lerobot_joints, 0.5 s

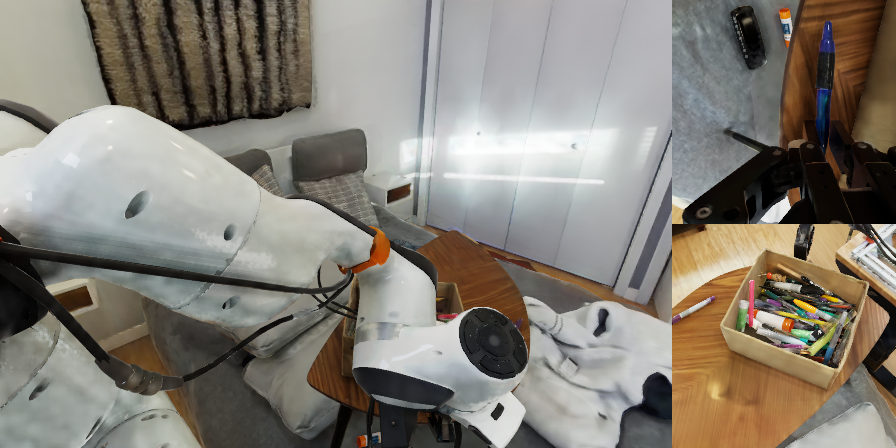R joints -11 -20 -32 -155 29 142 -8, 358 -222 21, 37 26 -89, 73 51 45, 10. Camera -60 -333 586, 73 52 -45, 57 -82 -3
{"j1.pos": -11.2, "j2.pos": -19.9, "j3.pos": -31.7, "j4.pos": -155.4, "j5.pos": 29.2, "j6.pos": 142.3, "j7.pos": -8.1, "grip.pos": 13}

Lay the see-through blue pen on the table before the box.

{"j1.pos": -11.2, "j2.pos": -19.9, "j3.pos": -31.7, "j4.pos": -155.4, "j5.pos": 29.2, "j6.pos": 142.3, "j7.pos": -8.1, "grip.pos": 31}
